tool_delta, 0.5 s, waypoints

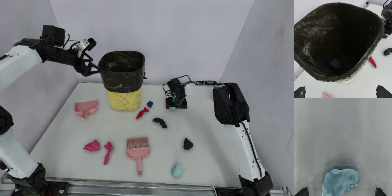R 189 655 649, 2 92 39, 100 -2 -1, 81. L -245 335 611, 61 55 57, 59 16 -79, 95. Camera 682, 1 66 75, 100 -2 0

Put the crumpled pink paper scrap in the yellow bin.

R501501515500499501501 L336592500456459550501
